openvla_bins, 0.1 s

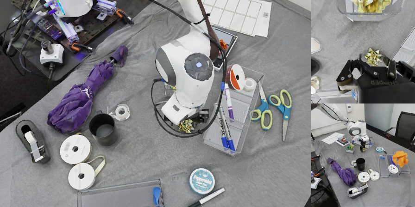R 98 71 896, -1 46 89, 100 6 -3, 77. Camera 847, 0 -46 -89

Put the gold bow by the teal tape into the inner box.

128 128 127 128 128 128 222
